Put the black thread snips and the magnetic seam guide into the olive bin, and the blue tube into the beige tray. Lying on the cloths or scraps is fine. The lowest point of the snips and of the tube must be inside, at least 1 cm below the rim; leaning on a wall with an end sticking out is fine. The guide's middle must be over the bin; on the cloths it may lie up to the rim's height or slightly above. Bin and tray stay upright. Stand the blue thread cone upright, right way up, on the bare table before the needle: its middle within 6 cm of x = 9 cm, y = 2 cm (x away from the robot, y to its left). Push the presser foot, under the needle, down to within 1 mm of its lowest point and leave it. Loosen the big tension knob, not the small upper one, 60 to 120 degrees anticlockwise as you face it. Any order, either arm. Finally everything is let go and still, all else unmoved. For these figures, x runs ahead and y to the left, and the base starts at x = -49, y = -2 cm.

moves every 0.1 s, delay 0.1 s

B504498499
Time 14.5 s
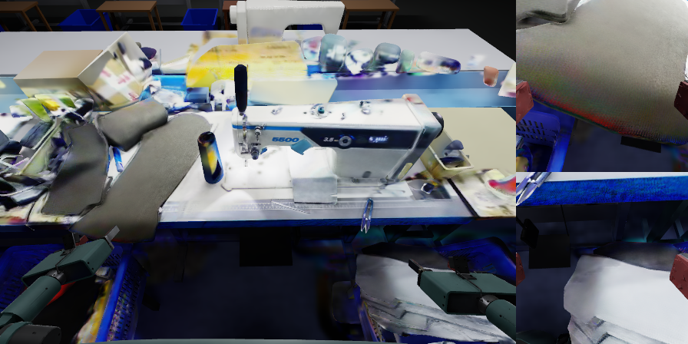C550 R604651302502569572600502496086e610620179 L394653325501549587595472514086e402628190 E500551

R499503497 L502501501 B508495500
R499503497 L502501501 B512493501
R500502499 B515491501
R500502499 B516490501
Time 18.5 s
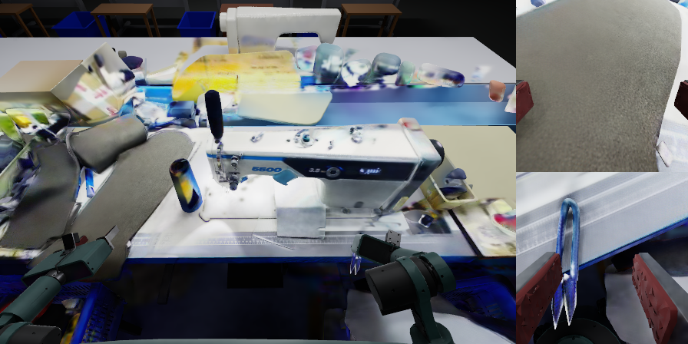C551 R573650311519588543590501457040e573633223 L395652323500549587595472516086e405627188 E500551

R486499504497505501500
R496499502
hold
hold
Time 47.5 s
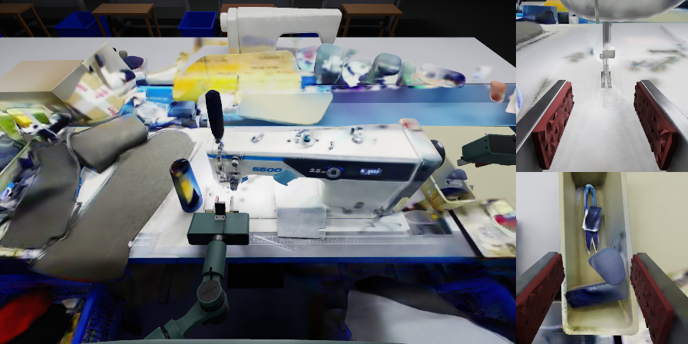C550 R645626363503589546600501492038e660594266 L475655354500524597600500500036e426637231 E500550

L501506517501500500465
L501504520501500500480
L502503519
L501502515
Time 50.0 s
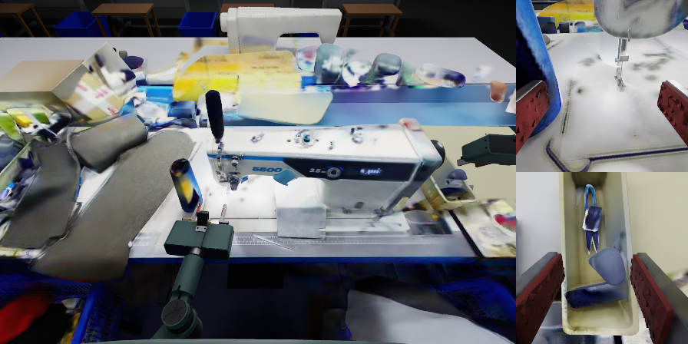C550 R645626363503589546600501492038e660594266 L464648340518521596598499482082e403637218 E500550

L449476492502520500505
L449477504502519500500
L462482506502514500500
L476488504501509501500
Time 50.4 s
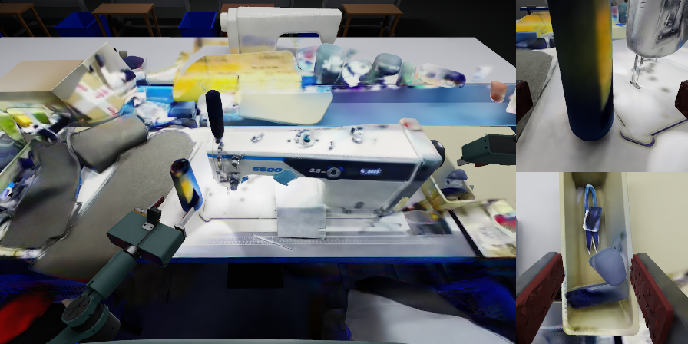C550 R645626363503589546600501492038e660594266 L444639340540518590591500459087e371632218 E500550

L488494502500505501500
L497499500e498498499
Le505502496
hold
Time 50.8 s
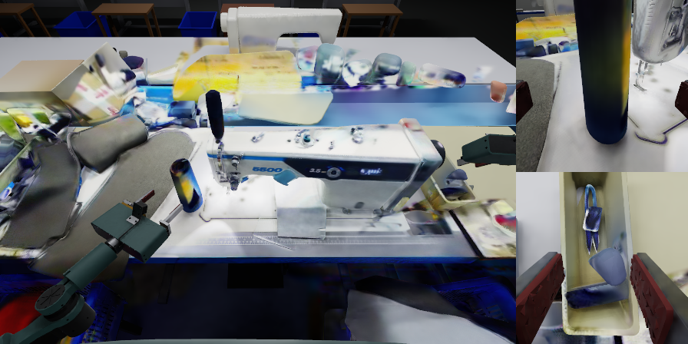C550 R645626363503589546600501492038e660594266 L440636340546518587588501453087e361627221 E500550

hold
hold
L508502514
L515505527
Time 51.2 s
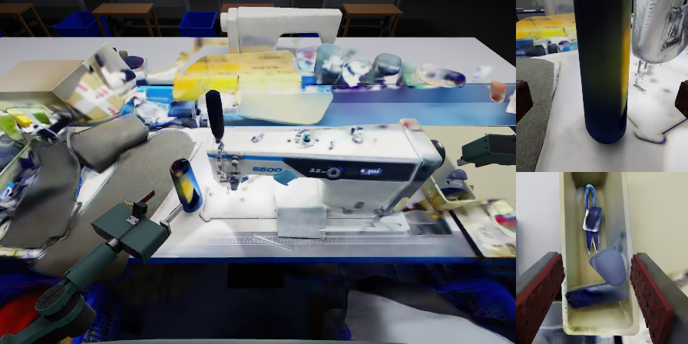C550 R645626363503589546600501492038e660594266 L440637341546518587589500454087e362628222 E500550

L518504535e519512533
L520505539e523511536
L516503531
L512501522
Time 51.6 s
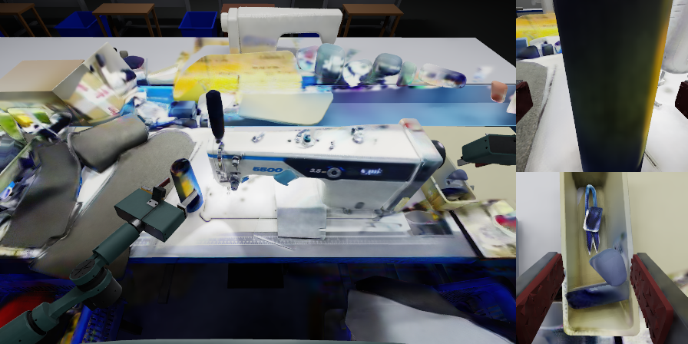C550 R645626363503589546600500492038e660594266 L447640355545518587589501454087e369632234 E500550

L506500511501500499460
L502499503501500499460
L500500500500500500466
L500500500500500500484e496498503
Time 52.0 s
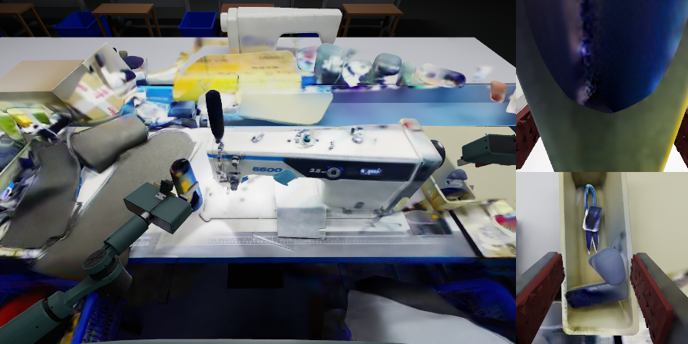C550 R645626363503589546600500492038e660594266 L450640359546517587588500453055e372633239 E500550

L500500500500500500485
L500500500500500501485
L500501500500500500485
L500492500
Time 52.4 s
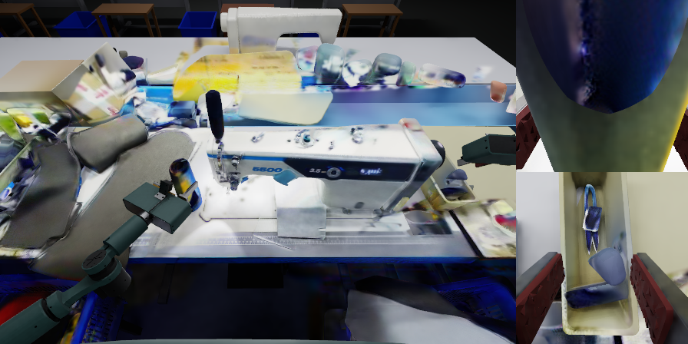C550 R645626363503589546600500492038e660594266 L450640359546517587589500454054e371633239 E500550

L500484500
L500483501
L500486500
L500491500
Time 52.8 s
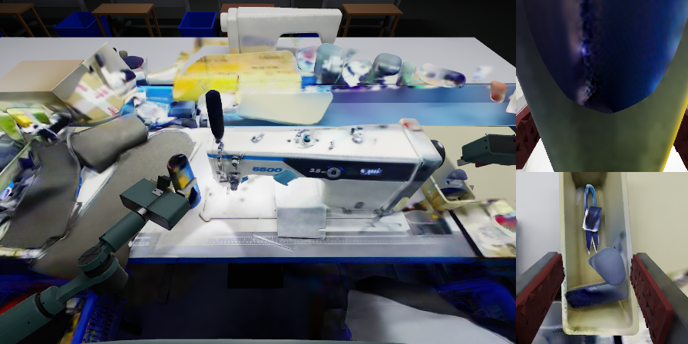C550 R645626363503589546600500492038e660594266 L450635359546517587589500454054e368631242 E500550

L500497500
hold
hold
hold
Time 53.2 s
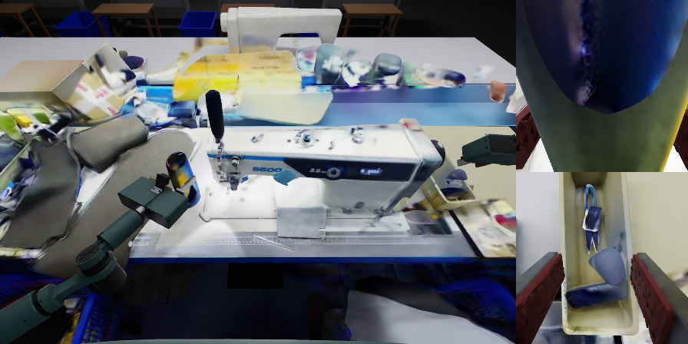C550 R645626363503589546600500492038e660594266 L450633359545517587589499454054e367630243 E500550

L509500489
L518500477500502500490
L528501462499503500490
L536501451500503500490
L537502449500503500490
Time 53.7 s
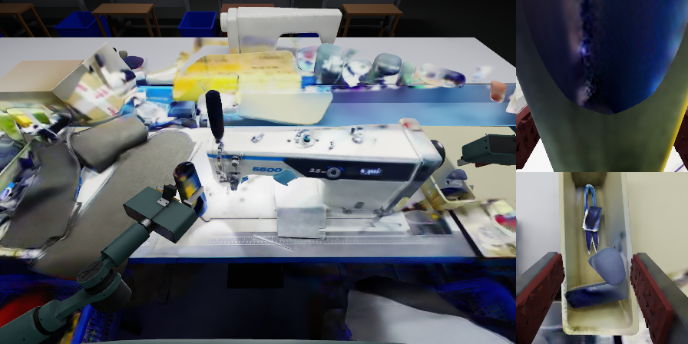C550 R645626363503589546600501492038e660594266 L459633347548517586587500451054e370633237 E500550

L536501451499503500490
L522510470e524506464
L510520485500501499490e523504465
L502519495
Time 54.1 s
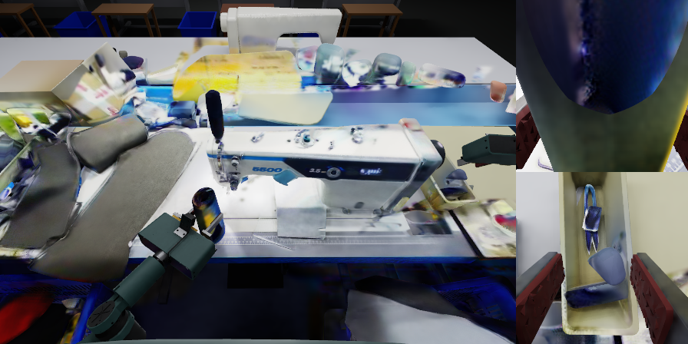C550 R645626363503589546600501492038e660594266 L471635331552517584585500448054e379636224 E500550

L501513498
L500506500500500500533
L500502500500500500533
L500500500500500500522
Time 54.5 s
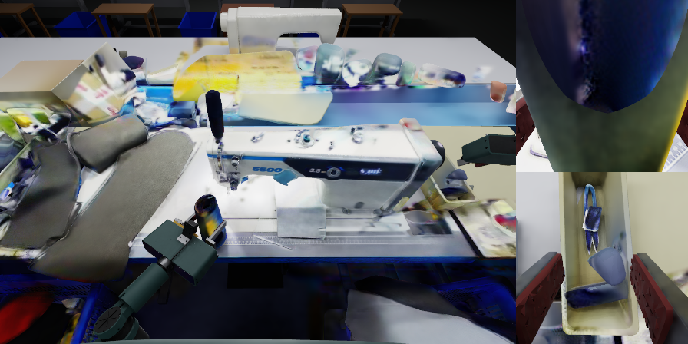C550 R645626363503589546600501492038e660594266 L472640330552517584585500447074e382636218 E500550

hold
hold
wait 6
L494496489
L487493478
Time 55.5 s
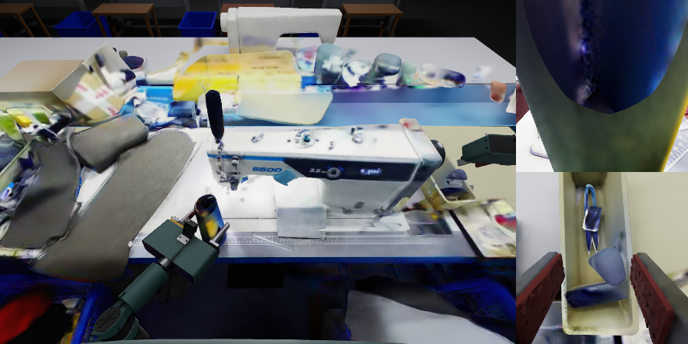C550 R645626363503589546600501492038e660594266 L471639329552516584585500448087e382636216 E500550

L481491468
L478489462
L483493469
L487496476
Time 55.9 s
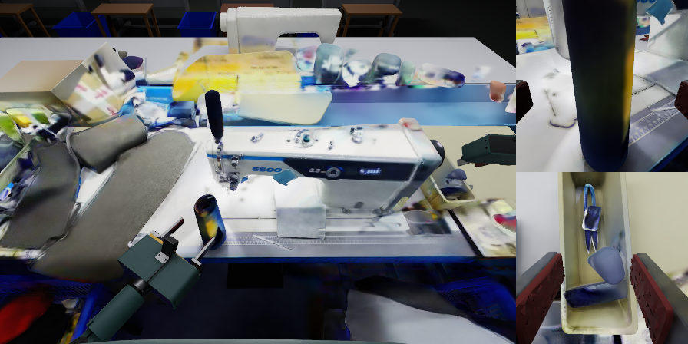C550 R645626363503589546600501492038e660594266 L463635316552516584585500448087e375631204 E500550

L493498488
L498500496
hold
hold
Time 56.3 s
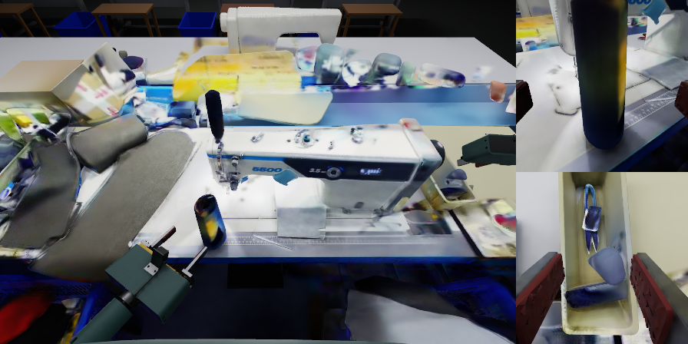C550 R645626363503589546600501492038e660594266 L461634312552517584585500447087e373627198 E500550

hold
hold
hold
hold
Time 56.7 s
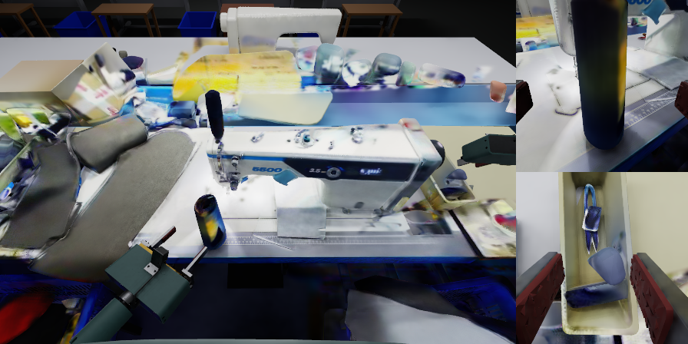C550 R645626363503589546600501492038e660594266 L461634312552517584585500447087e373627198 E500550

hold
hold
hold
hold
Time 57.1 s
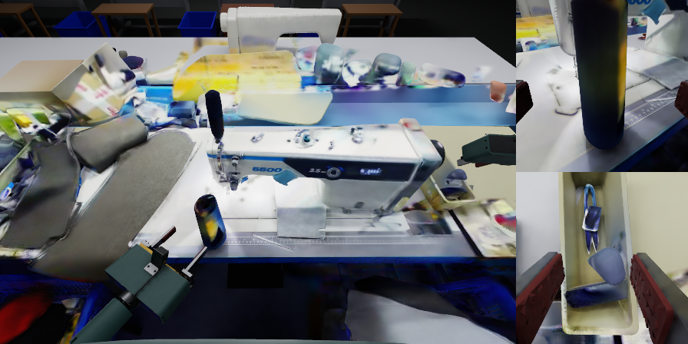C550 R645626363503589546600501492038e660594266 L461634312552517584585500447087e373627198 E500550

hold
hold
hold
hold
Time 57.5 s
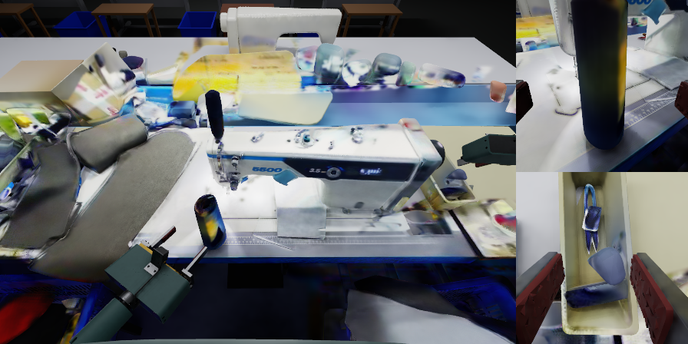C551 R645626363503589546600501492038e660594266 L461634312552517584585500447087e373627198 E500550

done
